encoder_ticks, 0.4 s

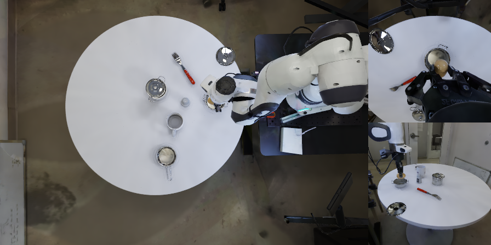R joints 17 14 -12 -155 11 168 -8, 401 18 87, 0 0 -100, -4 100 0, 44. Camera 548 218 1430, 0 -7 -100, -100 2 0
2241,2207,1910,287,2175,3964,1959,44

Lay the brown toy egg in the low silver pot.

2226,2205,1921,273,2192,3980,1949,3
